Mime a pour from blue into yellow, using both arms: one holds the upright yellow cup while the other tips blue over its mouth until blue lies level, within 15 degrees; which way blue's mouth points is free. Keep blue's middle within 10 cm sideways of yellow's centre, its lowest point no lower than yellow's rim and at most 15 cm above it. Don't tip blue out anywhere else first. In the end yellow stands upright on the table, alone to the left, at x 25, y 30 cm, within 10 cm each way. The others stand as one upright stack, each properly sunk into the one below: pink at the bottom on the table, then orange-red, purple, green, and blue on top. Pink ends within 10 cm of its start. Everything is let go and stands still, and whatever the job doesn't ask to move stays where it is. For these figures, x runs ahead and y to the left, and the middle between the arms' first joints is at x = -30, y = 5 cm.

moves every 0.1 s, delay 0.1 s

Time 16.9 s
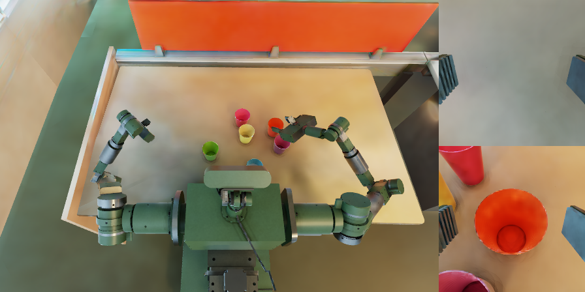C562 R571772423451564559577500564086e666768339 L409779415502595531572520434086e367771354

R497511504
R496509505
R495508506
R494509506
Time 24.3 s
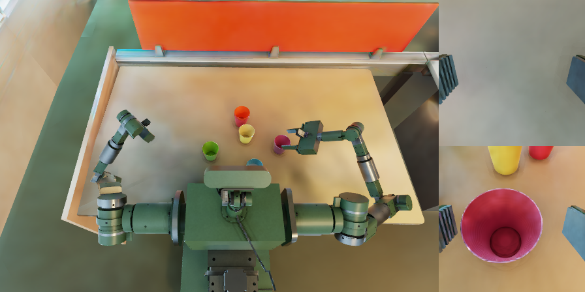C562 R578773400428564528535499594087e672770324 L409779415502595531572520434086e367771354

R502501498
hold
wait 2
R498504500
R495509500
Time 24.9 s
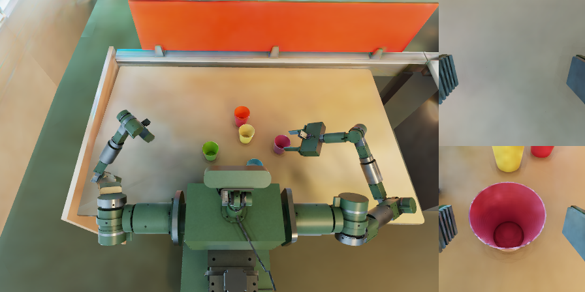C562 R578773399428563527535499594087e673769322 L409779415502595531572520434086e367771354

R493510501
R492509502
R492509503
R492509503
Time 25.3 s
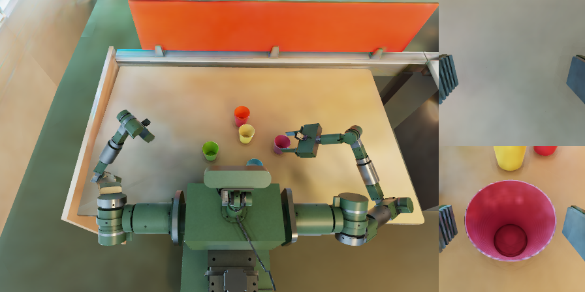C562 R575777400428563527535499594087e671771322 L409779415502595531572520434086e367771354

R491509503
R492509503
R495505501500500500479
R499501500499500500479
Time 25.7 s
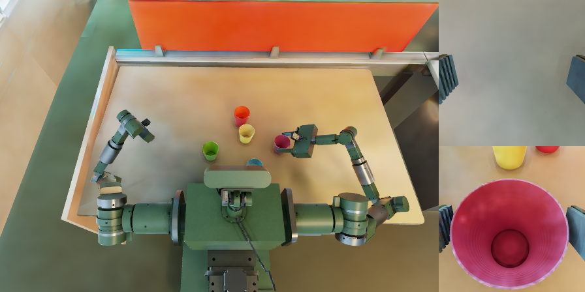C562 R572781401428563527535499594078e669773323 L409779415502595531572520434086e367771354

R500500500500500500489
R500499501500500500489
R500500500500500500489
R498480502
R496461504
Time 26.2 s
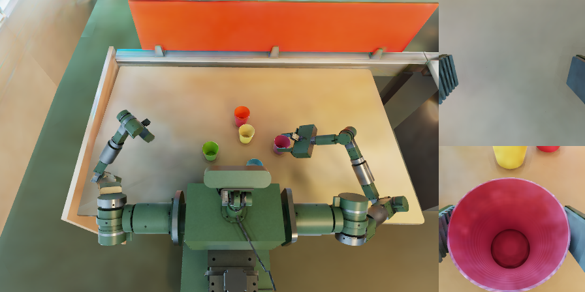C562 R572779401428565526535501594077e668772327 L409779415502595531572520434086e367771354

R490450510
R484450514
R478450518
R475451521
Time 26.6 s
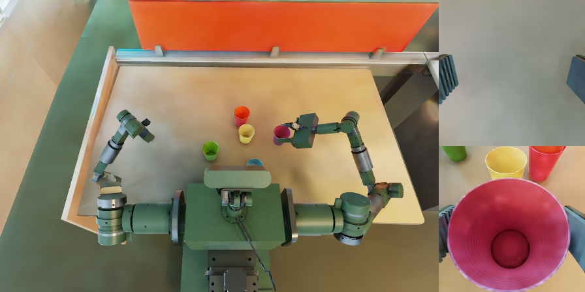C562 R566758406428564527535500594077e664767342 L409779415502595531572520434086e367771354

R485472513
R496492503
hold
hold
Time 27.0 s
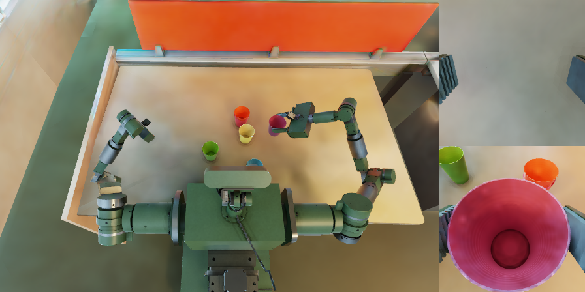C562 R561750410427563527534500594077e658763354 L409779415502595531572520434086e367771354

hold
R493499509e492500508
R475497531500501502490e472501524
R453497552500501503490e449501540
R435498559e432497547
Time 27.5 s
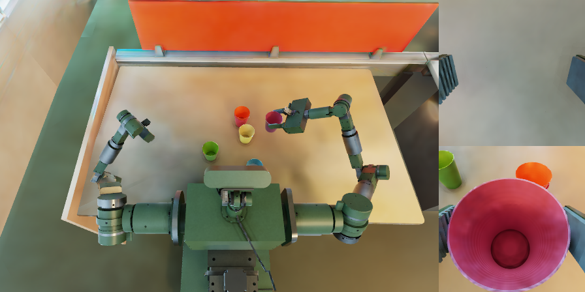C562 R555751419427563527536501593077e651763359 L409779415502595531572520434086e367771354

R426502554500499499490e427492545
R431504539500498498490e434489535
R453503521500498498490e456491520
R480500507e482495508
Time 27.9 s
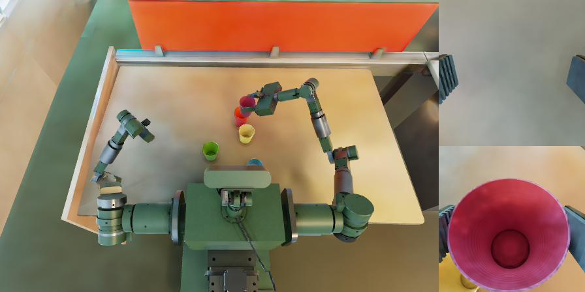C562 R525752439427563526534501594077e625761375 L409779415502595531572520434086e367771354

R496499501
hold
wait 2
L506500501500502499500e500499501
L524500504501509497500e500497504
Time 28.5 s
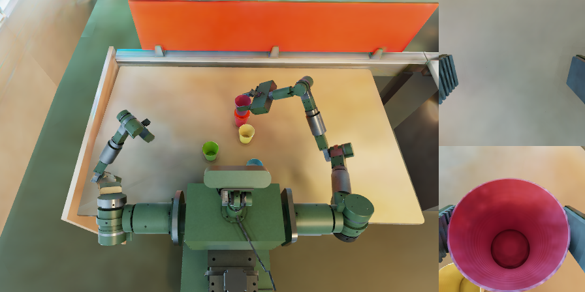C562 R524752440427564526534501594077e621760377 L409779415503595531572519433086e367771355

L547499505502517493500e500494507
L566498501503523490500e500491510
L578498493502527488500e501490511
L584497483501529486500e501488513
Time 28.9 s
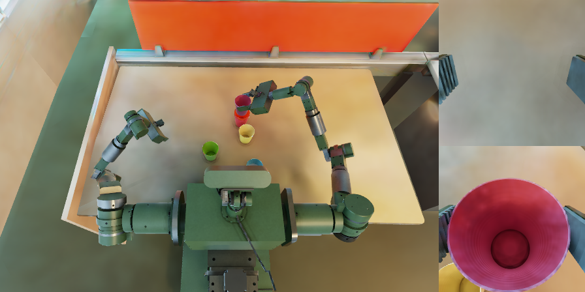C562 R524752440427564526534500594077e621760377 L432779415523593530553514416086e367769358

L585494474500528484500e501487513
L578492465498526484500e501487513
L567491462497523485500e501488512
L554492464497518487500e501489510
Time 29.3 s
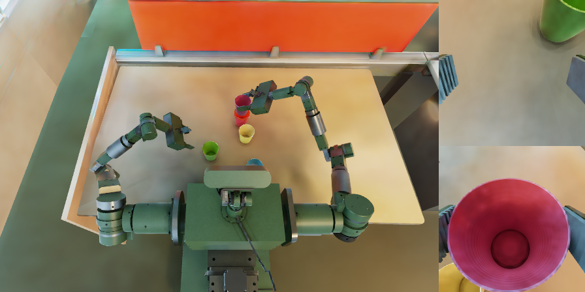C562 R524752440427564526534500594077e621760377 L471776400556582510512504401086e368763363

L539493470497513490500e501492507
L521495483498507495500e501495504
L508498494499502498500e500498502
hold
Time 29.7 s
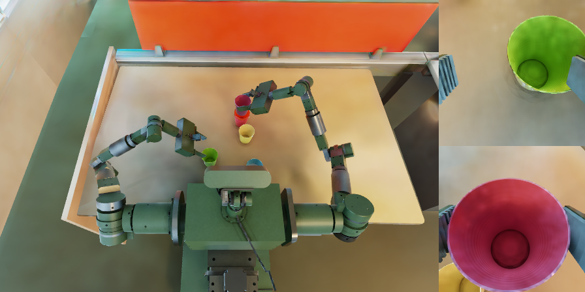C562 R524752440427564526534500594077e621760377 L482774392564577500500500400086e368760366

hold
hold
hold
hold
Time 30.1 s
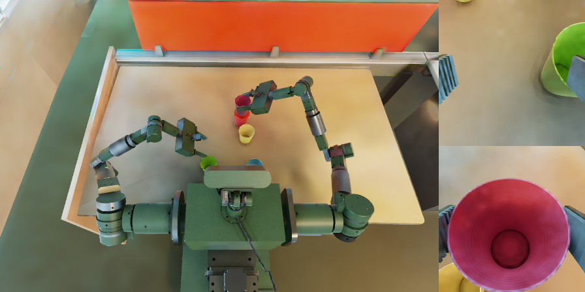C562 R524752440427564526534500594077e621760377 L482774392564577500500500400086e368760366

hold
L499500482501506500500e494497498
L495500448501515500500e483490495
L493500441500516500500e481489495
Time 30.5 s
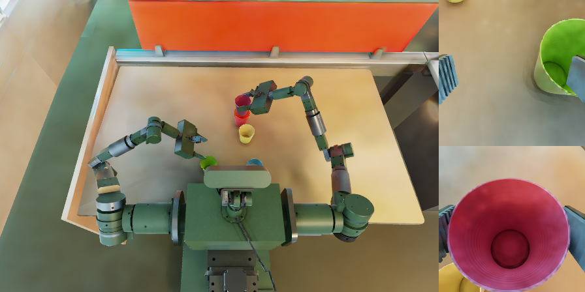C562 R524752440427564526534500594077e621760377 L481774381564577493489500401086e366759365

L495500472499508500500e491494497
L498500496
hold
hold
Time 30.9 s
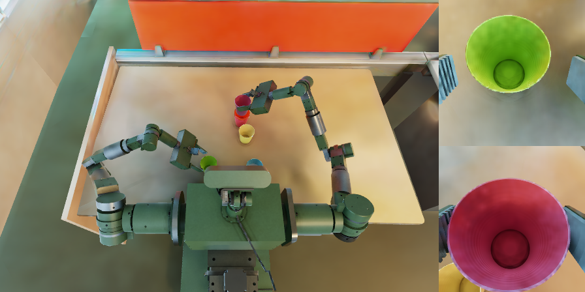C562 R524752440427564526534500594077e621760376 L480774373563576487481499402086e363757364

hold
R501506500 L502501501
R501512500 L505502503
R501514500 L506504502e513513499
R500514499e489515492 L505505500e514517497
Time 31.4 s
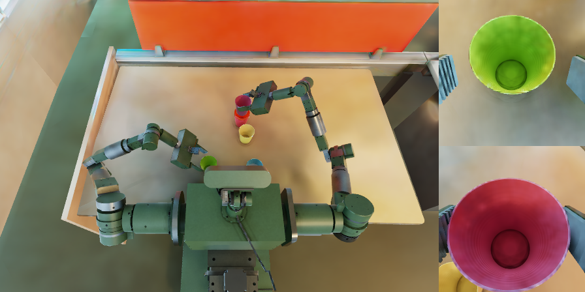C562 R525754440427563526534500594077e621762375 L481774375563577488482500402086e364758364

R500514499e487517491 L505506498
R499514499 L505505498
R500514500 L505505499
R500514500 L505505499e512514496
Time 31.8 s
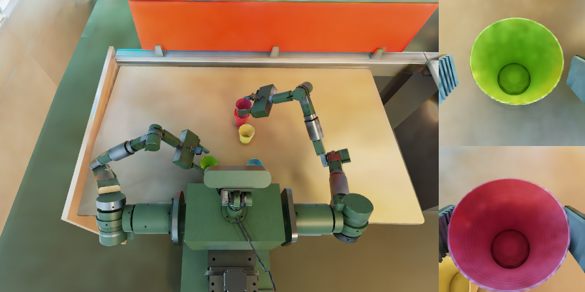C562 R526760440428564527534500594077e619767372 L483777374563577488482500402086e368763364

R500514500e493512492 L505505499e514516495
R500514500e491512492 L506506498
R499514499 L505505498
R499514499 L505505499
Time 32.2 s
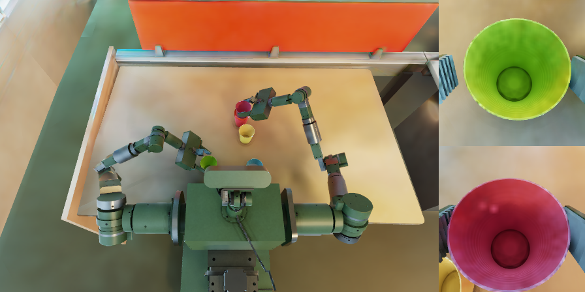C562 R526766441428564527534500594077e618771369 L485778374563576488482500402086e372767362

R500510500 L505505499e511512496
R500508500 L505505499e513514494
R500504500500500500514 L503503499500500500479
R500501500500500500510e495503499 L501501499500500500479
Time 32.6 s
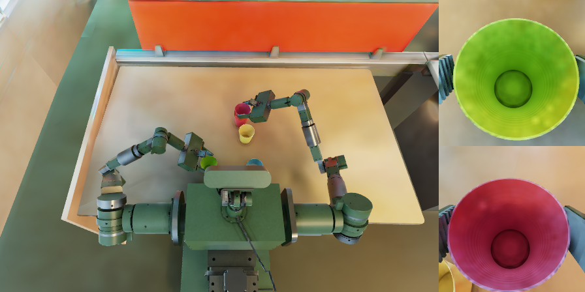C562 R525770440428564527534500594082e617773367 L487781373563577488481500402078e375771361

Re495502499 L500501500500500500489
L500501500500500500489
L500500500500500500489
hold
